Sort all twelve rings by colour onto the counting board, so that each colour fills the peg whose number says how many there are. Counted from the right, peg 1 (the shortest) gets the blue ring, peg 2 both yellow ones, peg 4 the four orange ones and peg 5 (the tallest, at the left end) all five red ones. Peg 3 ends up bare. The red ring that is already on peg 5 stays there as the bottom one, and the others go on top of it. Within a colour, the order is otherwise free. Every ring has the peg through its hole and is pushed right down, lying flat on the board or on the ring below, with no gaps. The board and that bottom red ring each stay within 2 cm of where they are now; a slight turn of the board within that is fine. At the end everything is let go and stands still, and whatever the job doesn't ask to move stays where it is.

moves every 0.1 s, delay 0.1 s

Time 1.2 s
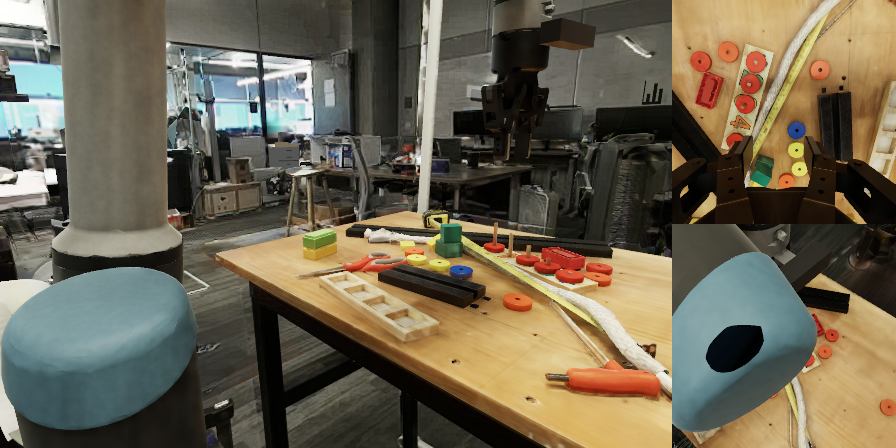C513 R569518406500600500413500451045

R533534527500521500500
R520521517500513500500
R510512509500507500500
R504507505500503500500
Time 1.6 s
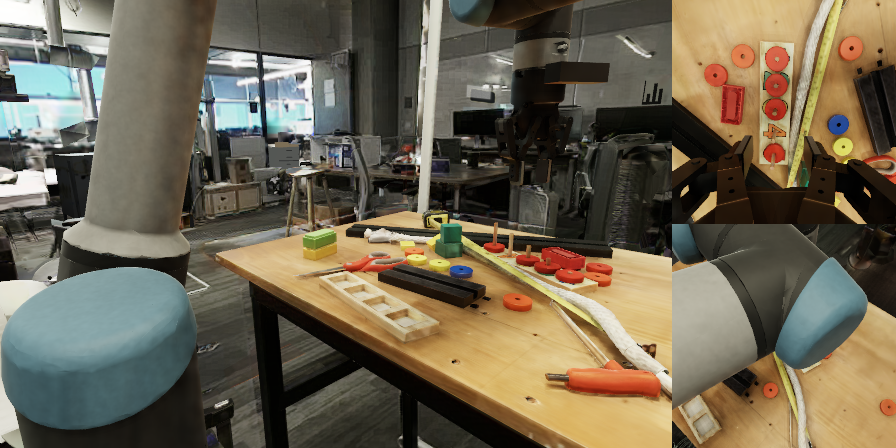C513 R577526412500600500406500467045

R501504503
R500503502
R500502501
hold
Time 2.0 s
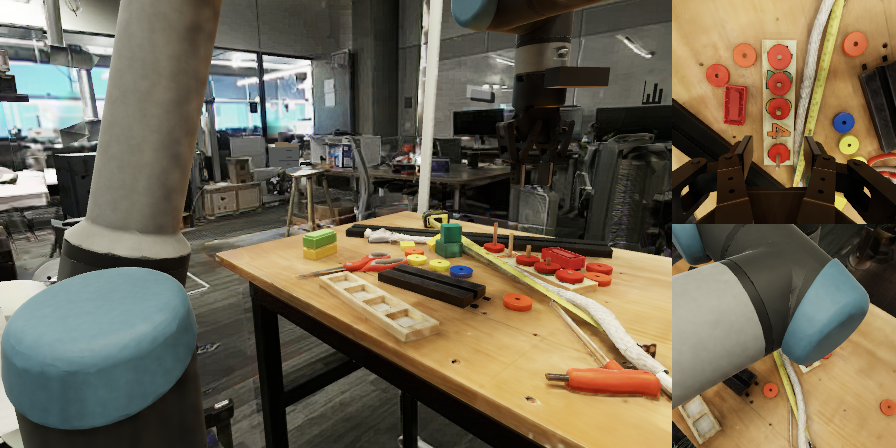C513 R577527413500600500405500468045

hold
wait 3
R500517499504500502500
R501535498509500504500
R502550497514500505500
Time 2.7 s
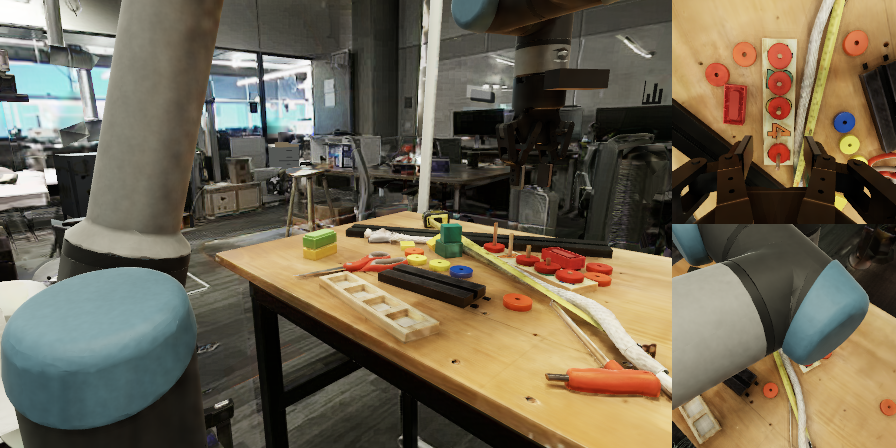C513 R578529413500600502405500467045

R503560497517500506500
R502562497514501505500
R501561497509501504500
R500556497505501502500
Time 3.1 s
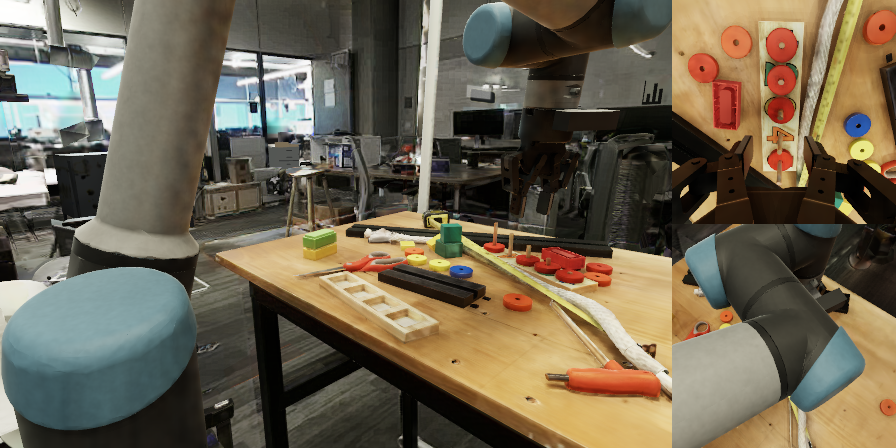C513 R578542413495599514405500468045

R499552497
R499544498
R499537498
R499526498
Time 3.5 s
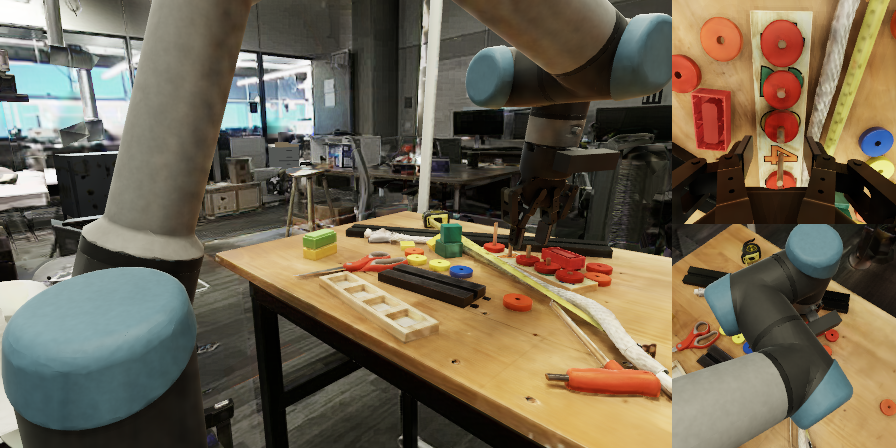C513 R578554413495599516405500468045

R499517498
R499511498
R499507498
R499504498
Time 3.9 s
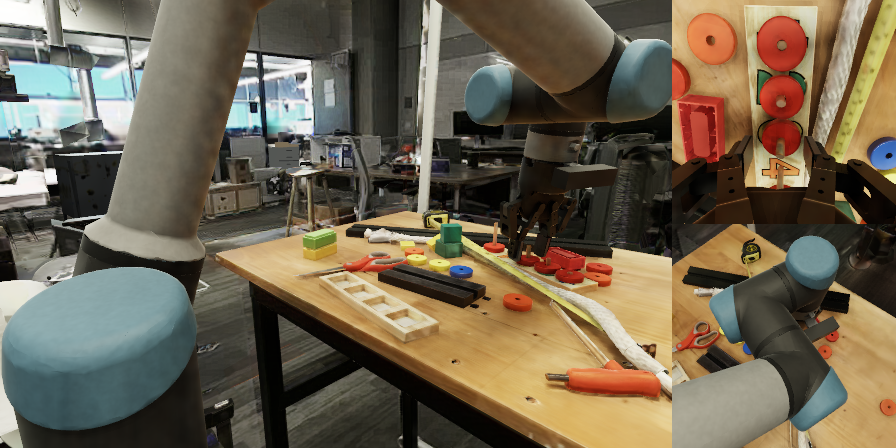C513 R578558413495599516405500468045

R499502498
hold
hold
hold
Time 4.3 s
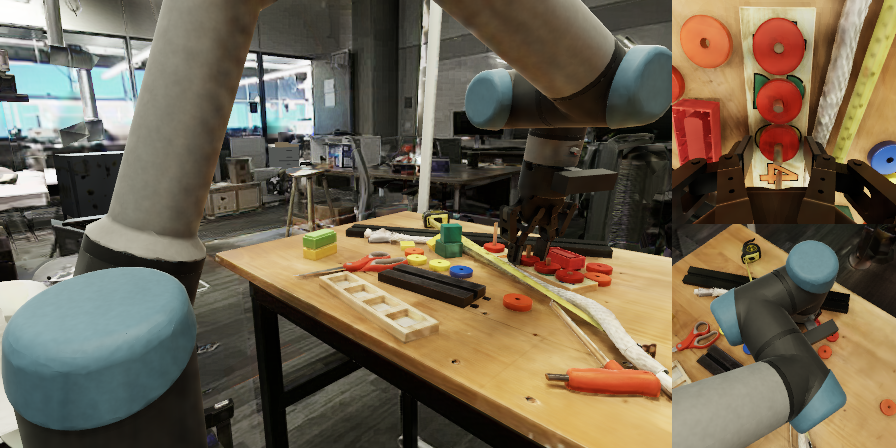C513 R578559412494599516405500468045

R500498501
R500498501
R500498501
R501498501
R501498501
R501498501
R501497501
R500496501
R500497500500500500476
R500497500500500500476
R500498500500500500476
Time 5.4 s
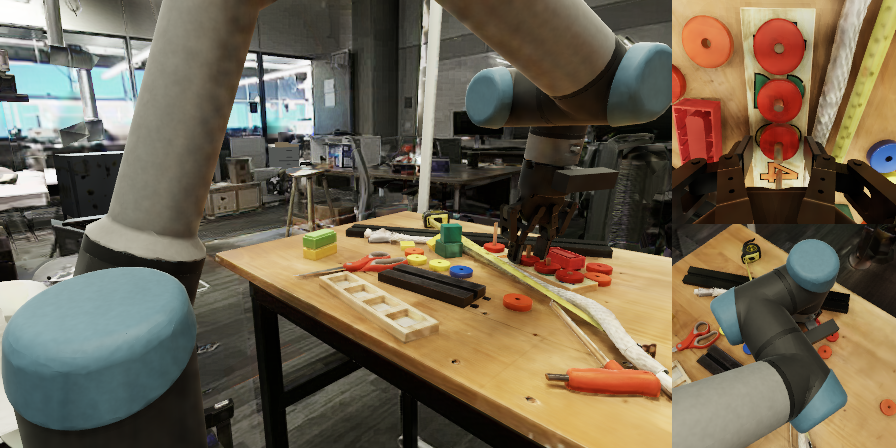C513 R578558412494599516405500468045

hold
R500491500500500500485
R500483500500500500488
R500465501500500500488
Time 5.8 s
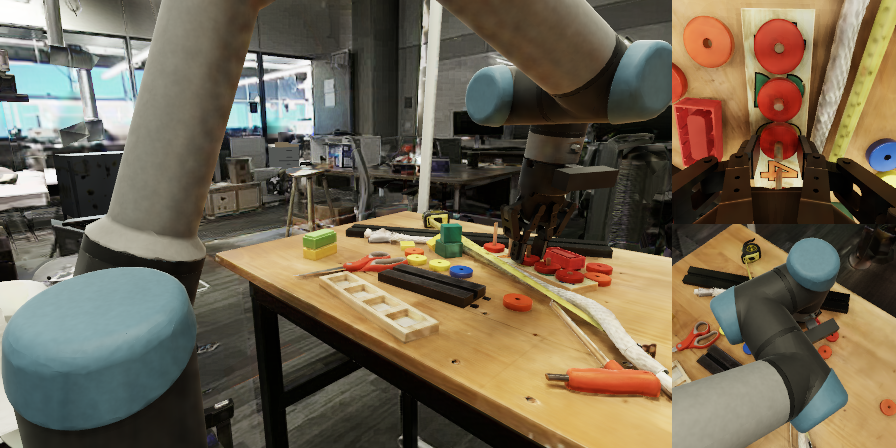C513 R578557412494599516405500468033

R499450501500500500488
R495451513
R491457524
R485470542
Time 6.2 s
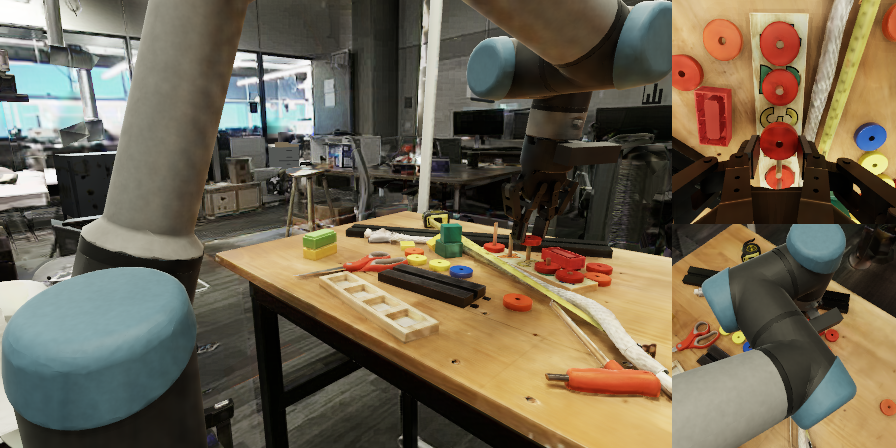C513 R578546414494599516405500468033

R480482556
R480491554
R482497548
R488501533
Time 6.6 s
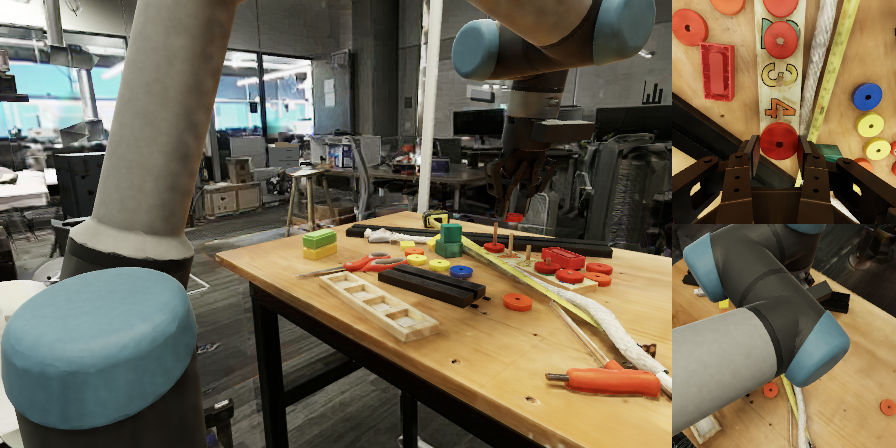C513 R573541426495599516405500468033

R492502521
R496503511
R498504506
R499504503
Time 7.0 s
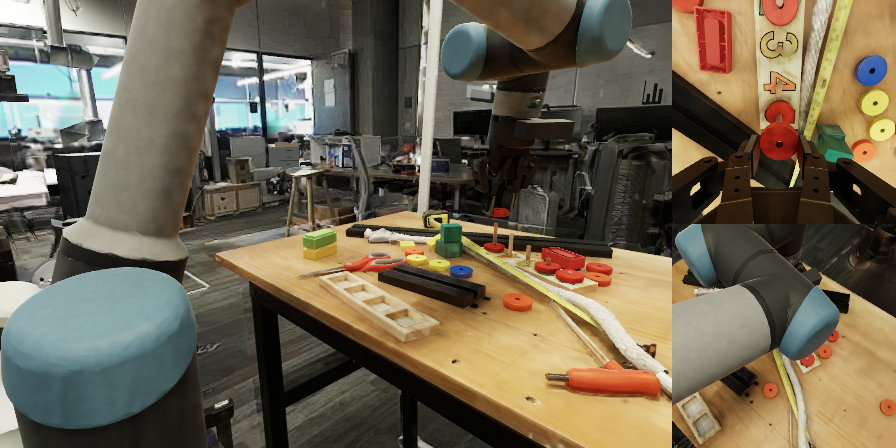C513 R572540431495598517405500468033

R500504501
R500504500
R500503500
hold
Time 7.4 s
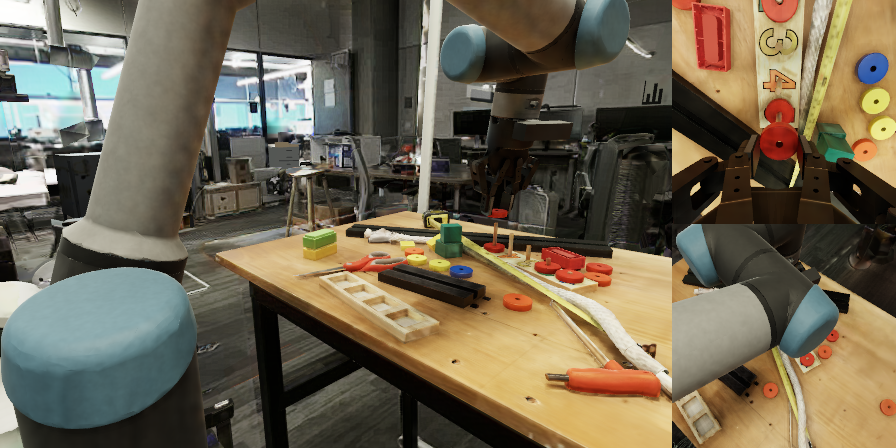C513 R571541431494599516405500468033

hold
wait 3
R499503501
R497508502
R497510501
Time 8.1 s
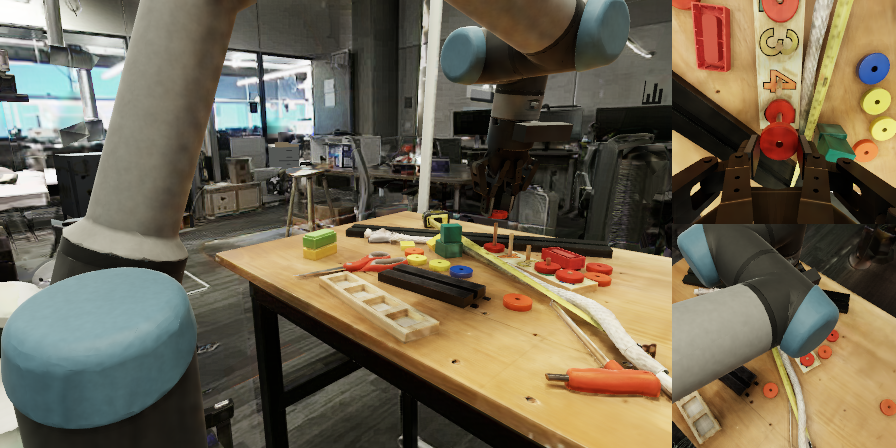C513 R572542432495599516405500468033

R498512500
R499512499
R499511499
R499509499
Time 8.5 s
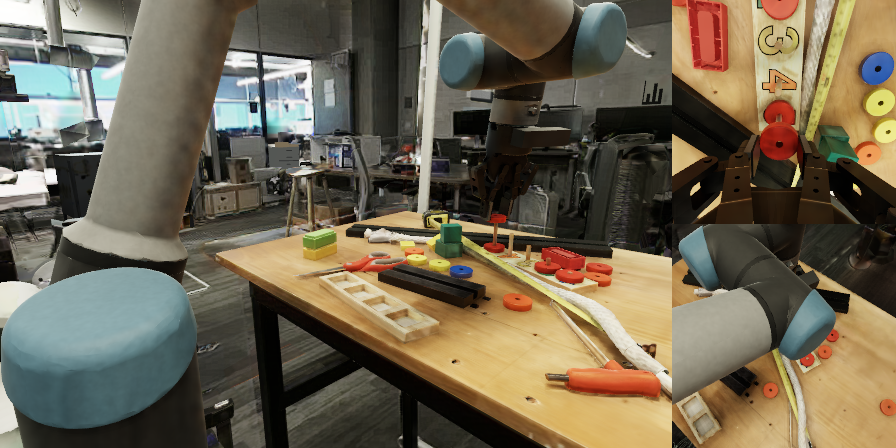C513 R571544432495599516405500468033

R500508499
R500508499
R500508499
R499508499
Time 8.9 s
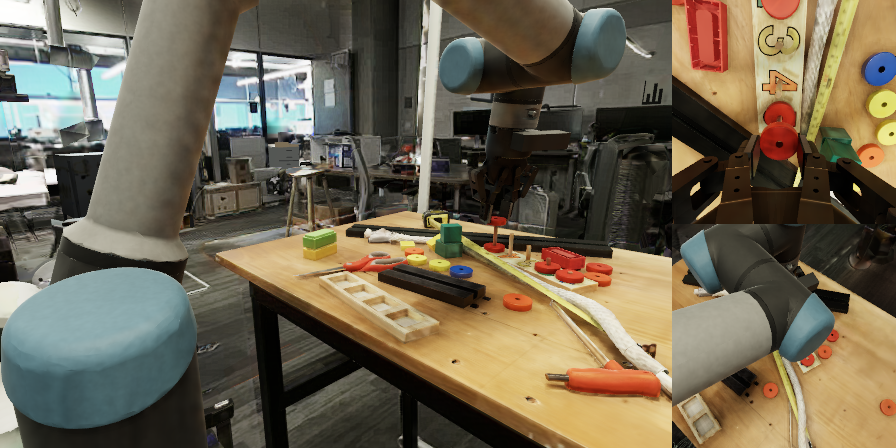C513 R572545432495599517405501468033

R499508499
R499506499
R499504499
R499503499
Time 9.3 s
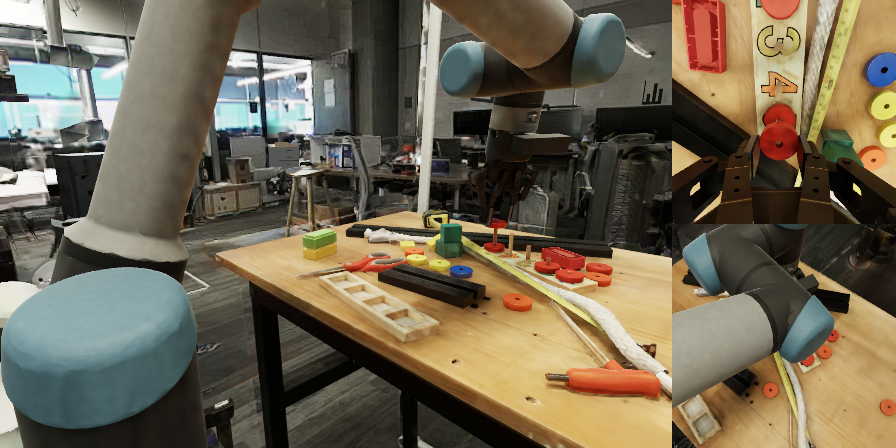C513 R571547432495599516405500468033

hold
hold
hold
hold
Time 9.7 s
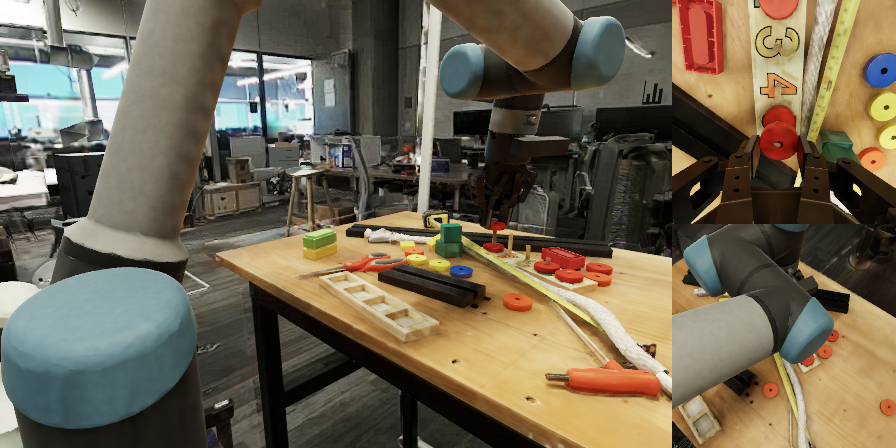C513 R571547432494599516405500468033

hold
R501509500
R501520500
R501526500
R501528500
R501522500
R500515500
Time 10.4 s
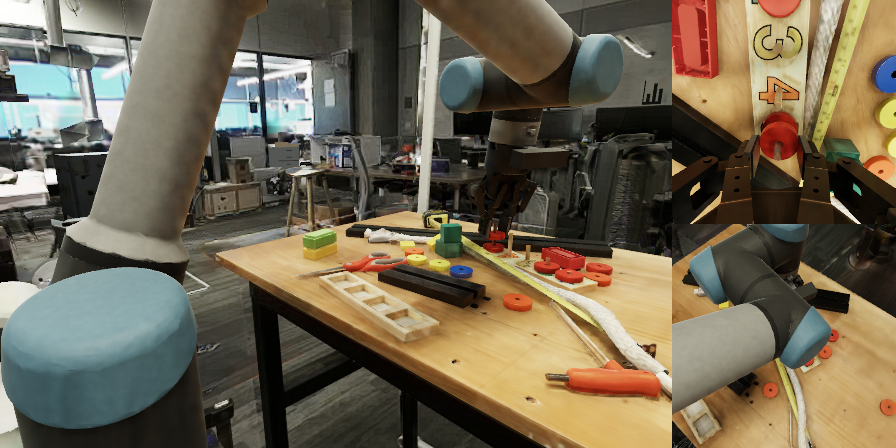C513 R571553432494599516405500468033

R500508500500499500514
R500504500500499500512
R500501500500499500512
R500500500500500500512
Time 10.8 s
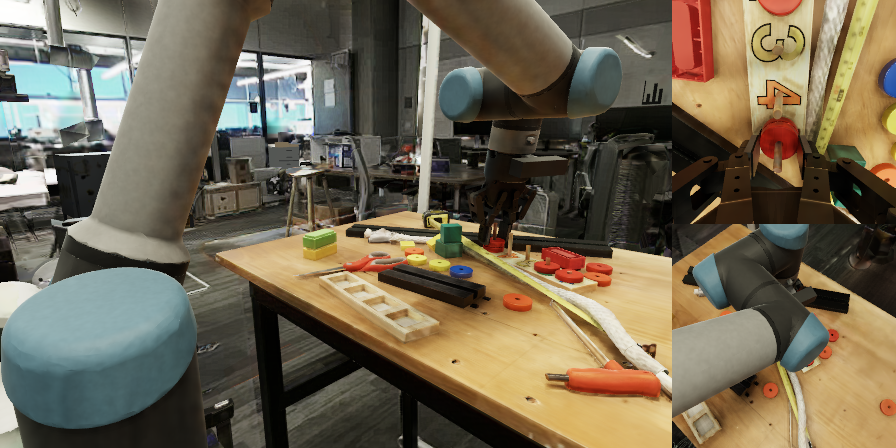C513 R571555432494599516405500468036

R500491500500500500509
R500482500
R500467500
R501454501
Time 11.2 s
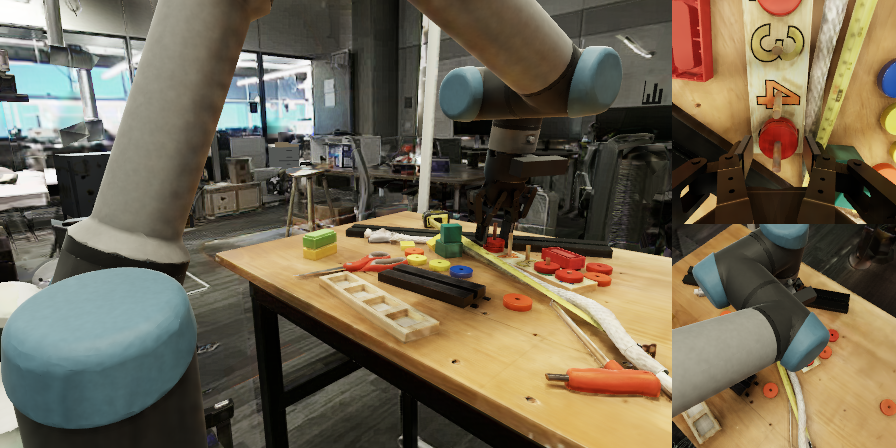C513 R571554432494599516405499467045

R502458498
R503466494
R509477477
R515484460
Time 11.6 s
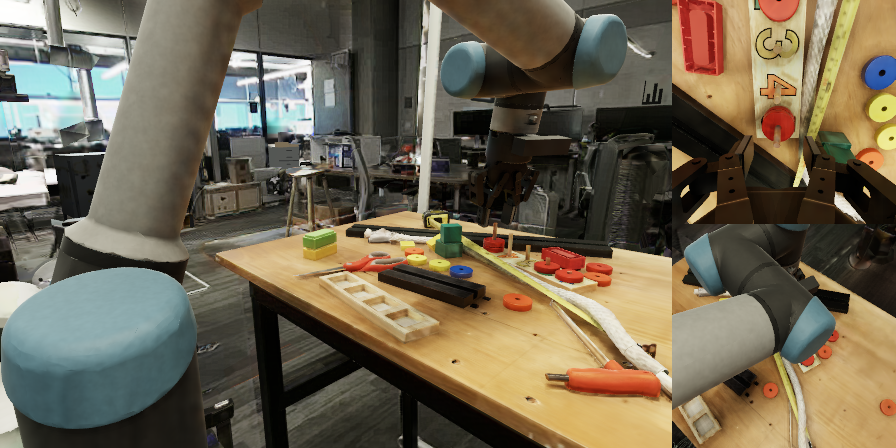C513 R571546431494599516405499467045

R523489438
R528492421
R526494422
R523495429
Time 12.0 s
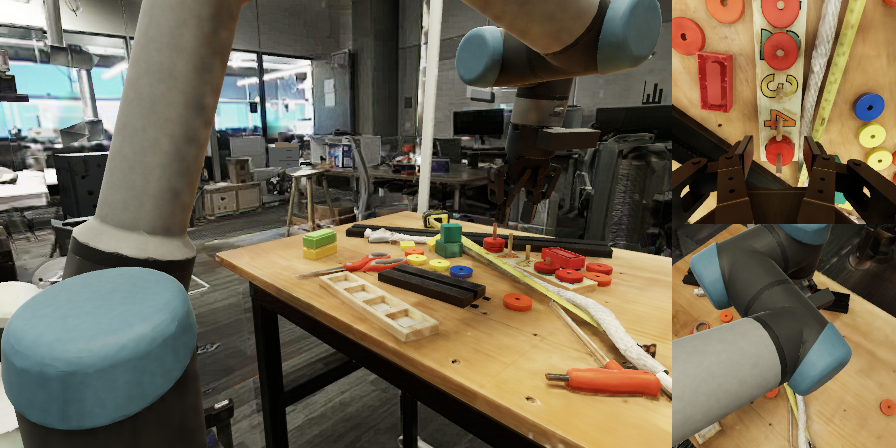C513 R577544416494599516405499467045

R516502449
R510508467
R505525481
R503539491
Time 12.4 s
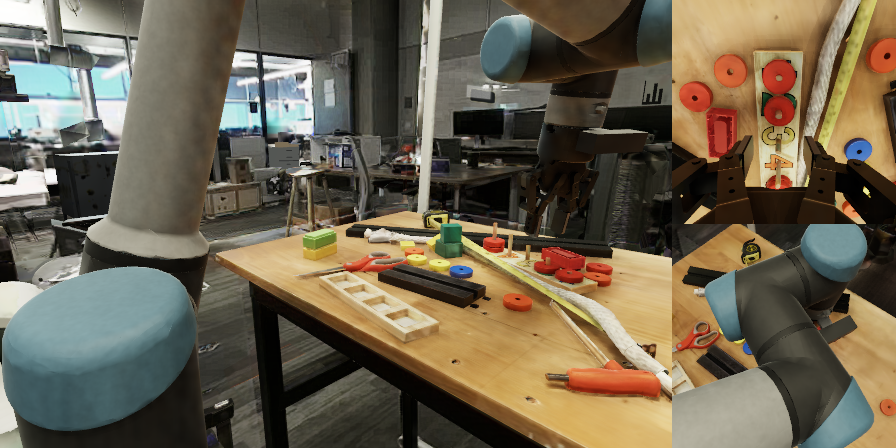C513 R581546404494599516405499467045

R501542496
R500540498
R500529499
R500518500
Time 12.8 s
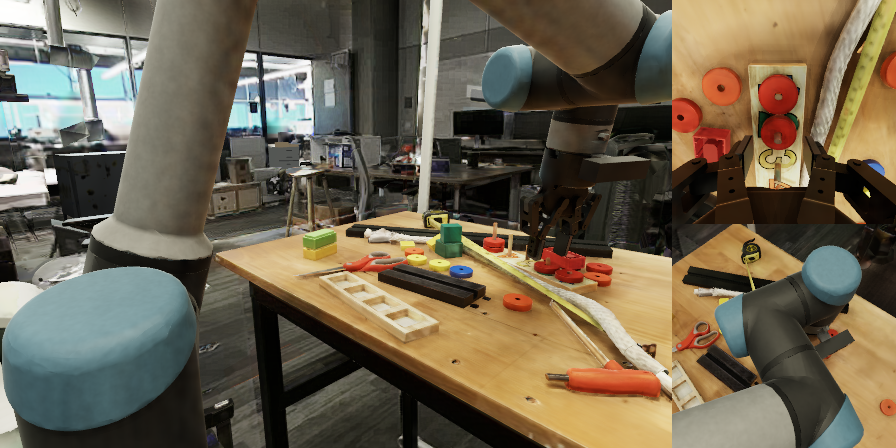C513 R581555403494599516405500467045

R500510500
R500504500
hold
hold
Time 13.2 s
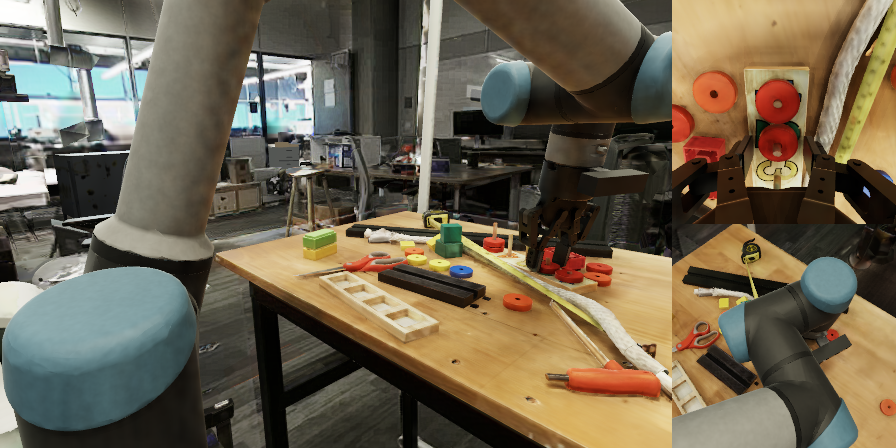C513 R581558403494599516405500467045

hold
hold
R500499500500500500477
R500499500500500500477
R500499500500500500477
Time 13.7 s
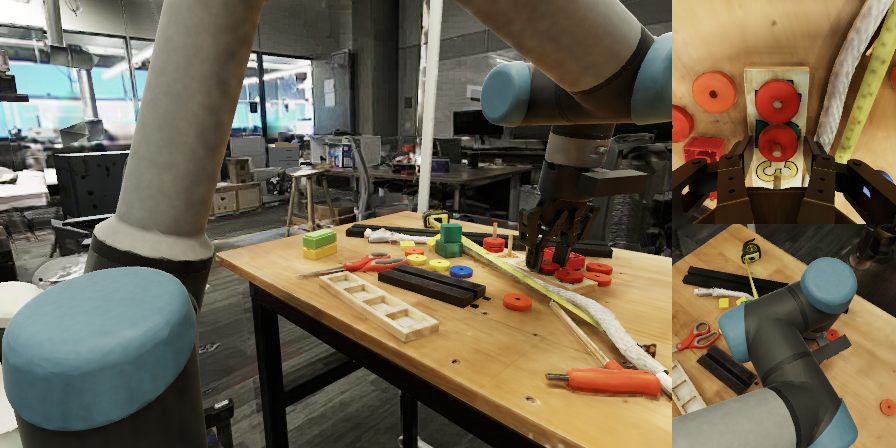C513 R581558403494599516405500468045

hold
R500490500500500500486
R500480500500500500488
R498461505500500500488
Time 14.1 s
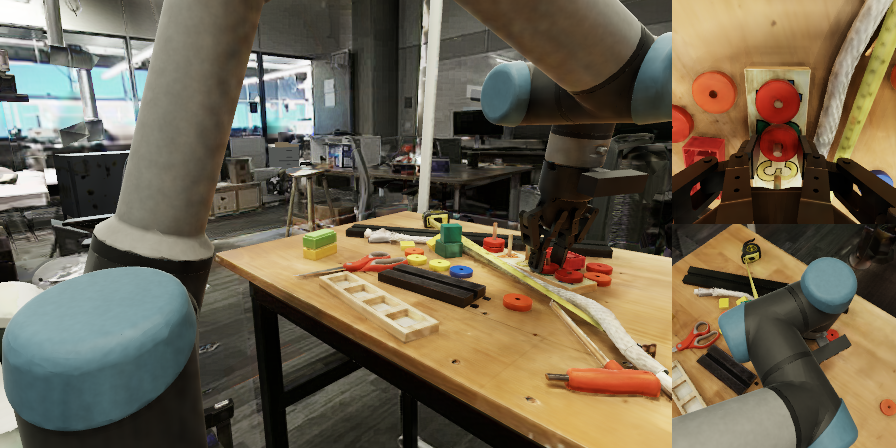C513 R581557403494599516405499468033

R497444511500500500488
R490447532
R483454552
R476468571
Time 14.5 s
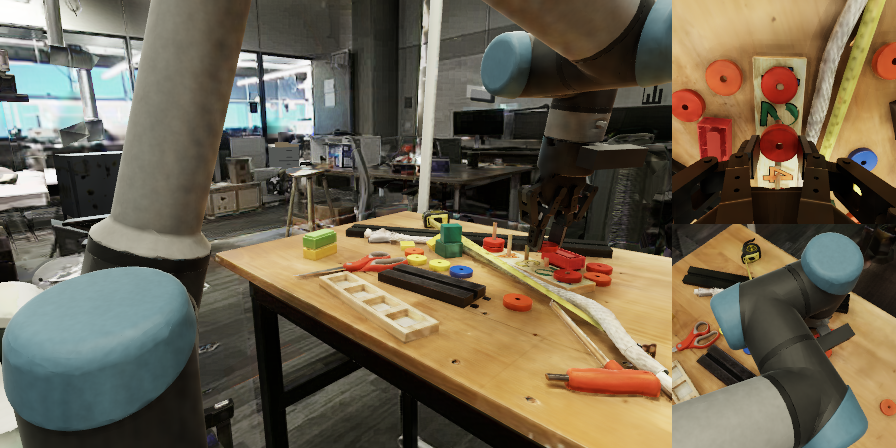C513 R580547407493599516405499468033

R472479584
R474488576
R478493564
R485496544
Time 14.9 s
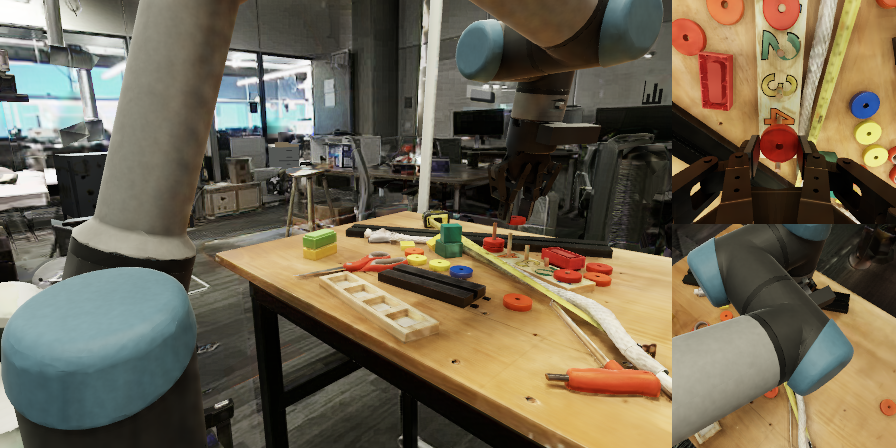C513 R574542425494599516405499468033

R490498527
R495498516
R497499508
R499499505
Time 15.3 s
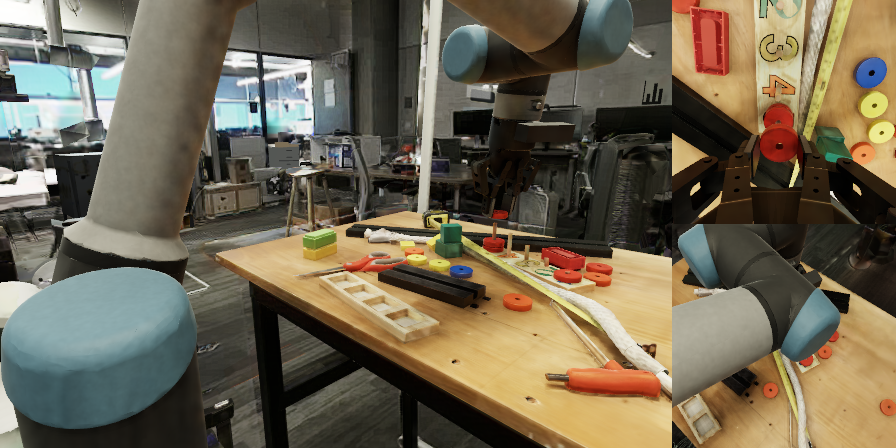C513 R571542431494599516405499468033

R500499503
R500499502
hold
hold
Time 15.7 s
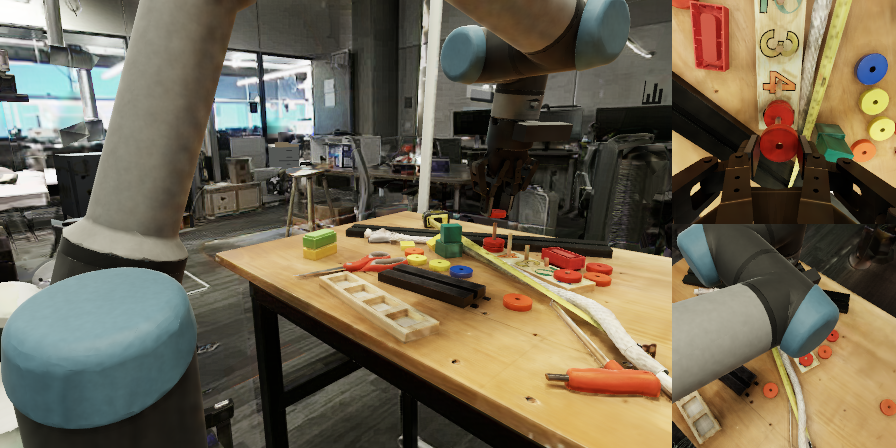C513 R571541432494599516405499468033

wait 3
R499504500
R498509501500502500490
R498511501
R499513500
R499513499
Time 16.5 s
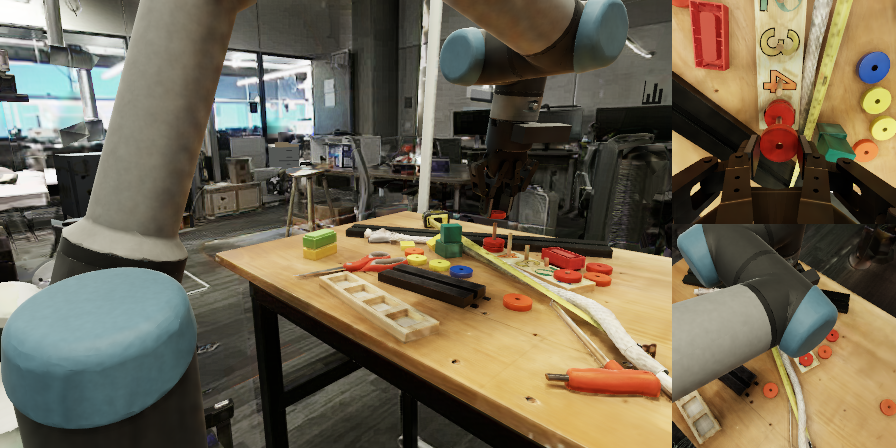C513 R571543432494599516405500469033

R499512499
R499510499
R499509499
R499509499
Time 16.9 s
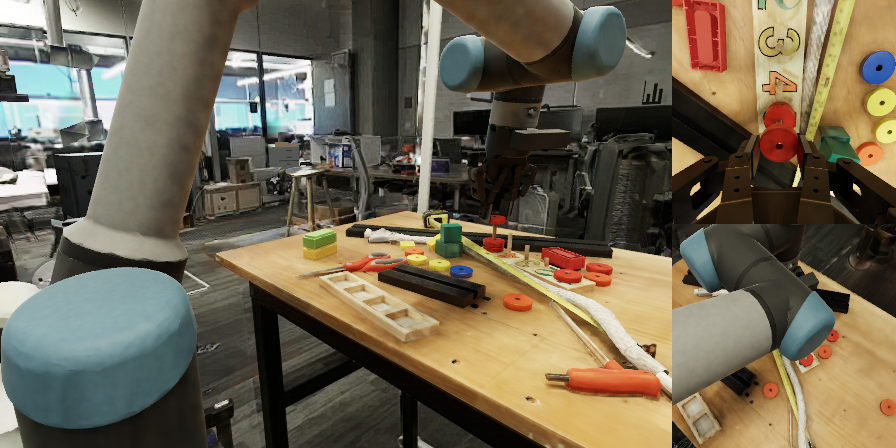C513 R571545432495599516405500469033

R500508499
R500507499
R499506499
R499504499
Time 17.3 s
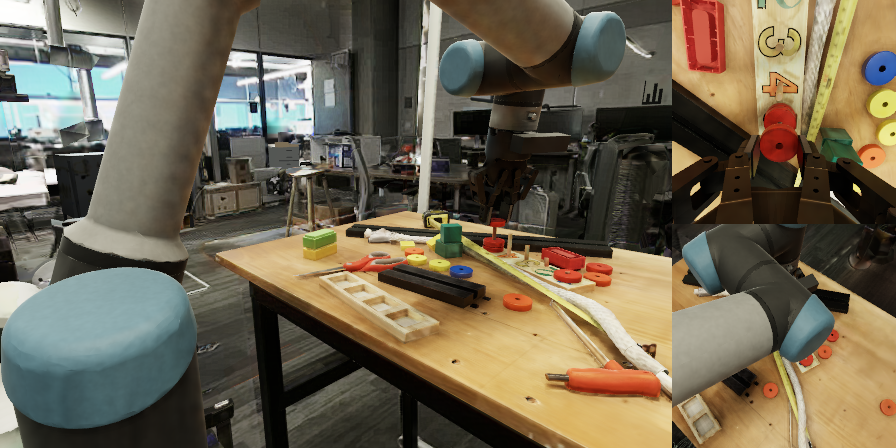C513 R571546432495599516405500469033

R499504499
R499503499
R499502499
hold
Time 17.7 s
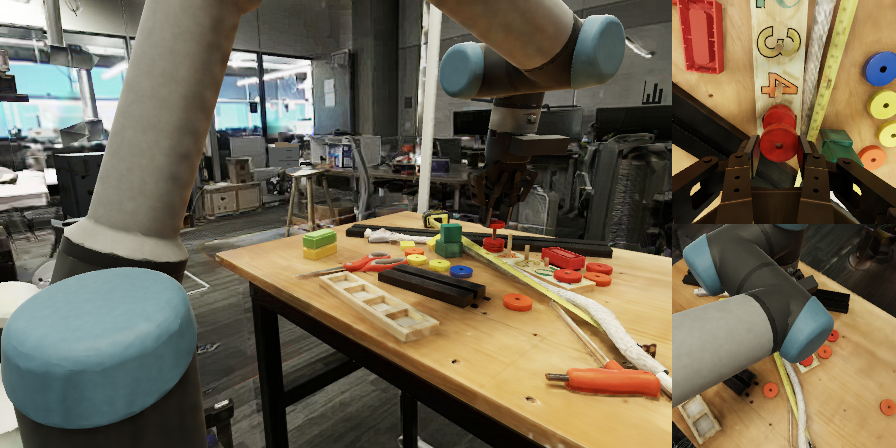C513 R571547432494599516405500469033

hold
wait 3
R501506500
R501514500
R501518500
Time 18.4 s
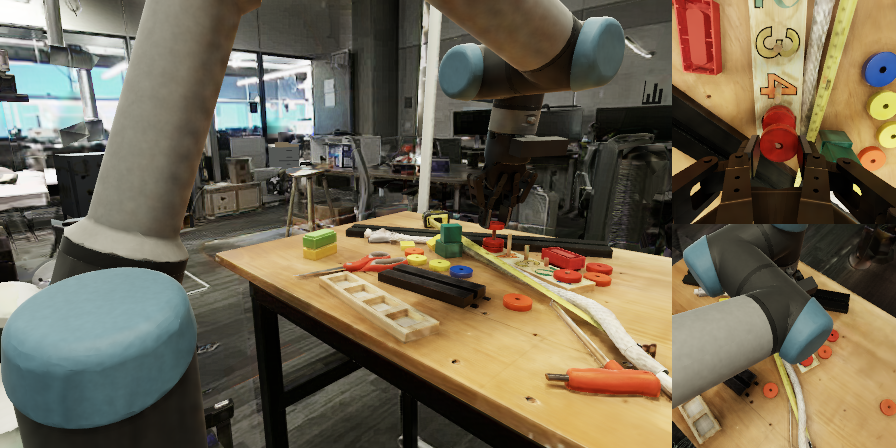C513 R571548432494599516405499469033

R501520500
R501515500
R501510500
R500506500500500500514
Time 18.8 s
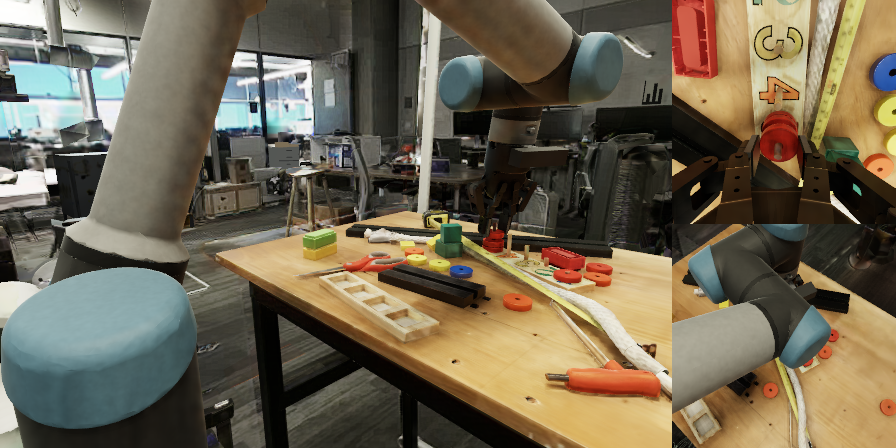C513 R571552432494599516405500469033

R500503500500500500512
R500501500500500500512
R500500500500500500512
R500491500500500500509
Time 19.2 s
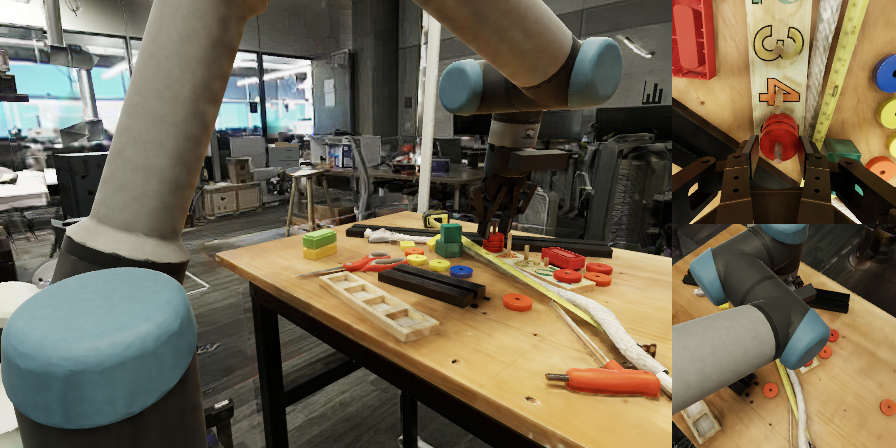C513 R571552432494599516405500469046

R500482500
R500472500
R501463501
R504468493
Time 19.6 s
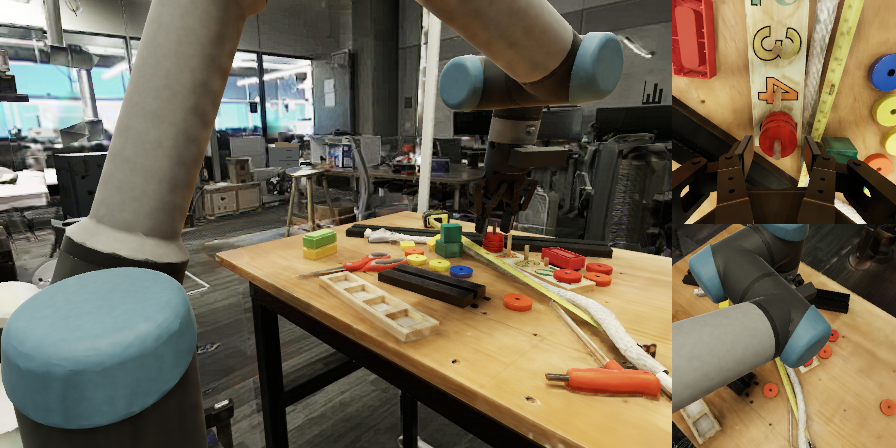C513 R571549432494599516405499469045

R507475485
R514482463
R520488443
R526491423
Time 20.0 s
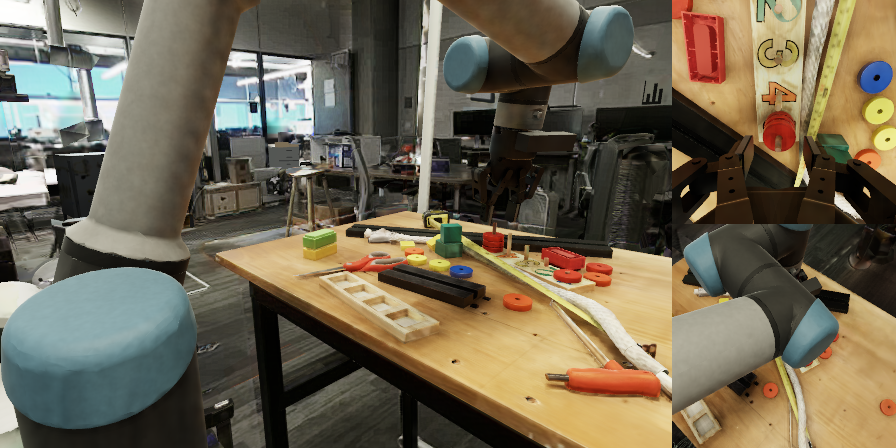C513 R573545426494599516405499469045

R530494408
R530495408
R528495413
R520502434
